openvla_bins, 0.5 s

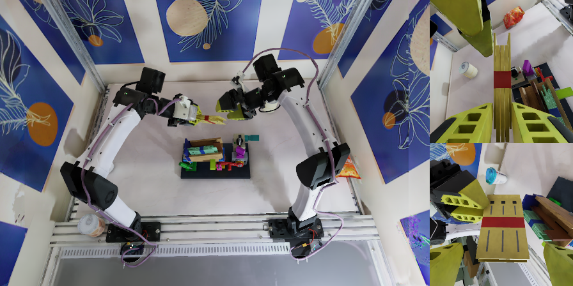R 31 -99 779, -84 34 42, 49 17 86, 75. L -56 -87 790, 85 19 49, -17 98 -8, 16. Camera 949, -2 -51 -86

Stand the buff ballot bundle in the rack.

149 126 123 142 126 123 209 118 136 137 103 109 123 0
